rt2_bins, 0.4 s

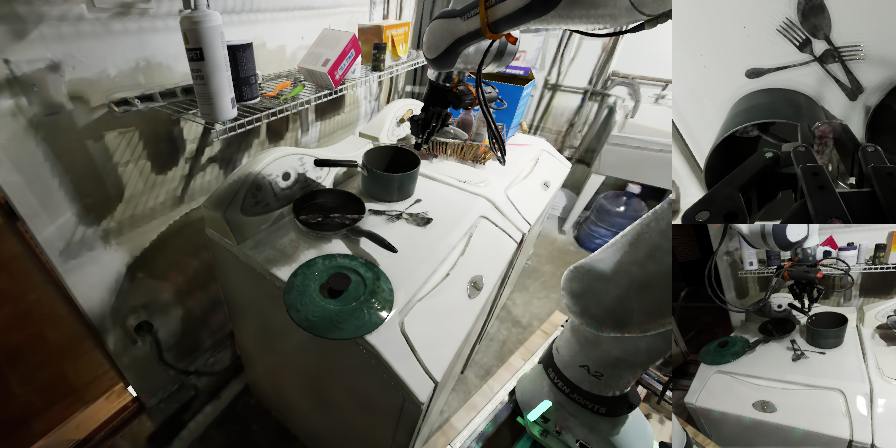R 530 -144 212, 17 3 -99, 2 100 3, 21. Camera 18 532 547, 64 -49 -59, -60 -80 2

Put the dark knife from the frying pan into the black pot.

0 145 117 91 127 157 110 255
